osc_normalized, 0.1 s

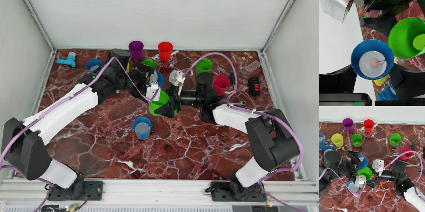R 293 -4 177, 13 98 -15, -98 15 14, 69. L 355 30 251, 40 -76 -52, -63 18 -75, 70. Camera -170 -6 923, 52 0 -86, 1 -100 1

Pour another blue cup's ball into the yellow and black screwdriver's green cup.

[-0.001, 0.003, -0.004, 0.000, -0.004, 0.005, -0.44, -0.015, -0.015, 0.018, 0.059, -0.089, -0.014, -0.46]
